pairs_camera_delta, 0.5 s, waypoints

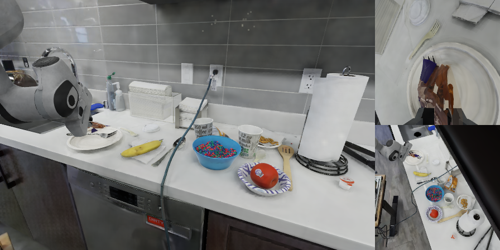R -393 -15 758, 1 58 82, 17 80 -57, 11. Camera 400, 1 -92 -38

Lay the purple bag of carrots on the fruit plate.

position x=-17 y=+40 z=+8 rotation rx=+0.4 ry=-0.3 rz=+0.3 grip=-5
